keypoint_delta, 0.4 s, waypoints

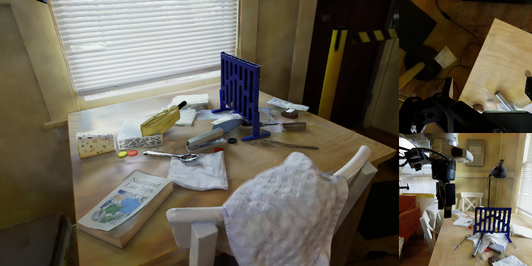R 552 105 775, 6 100 -1, -67 3 -74, 85. Camera 445, -3 47 88, 100 5 0

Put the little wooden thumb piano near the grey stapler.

R420557579517504448457495538
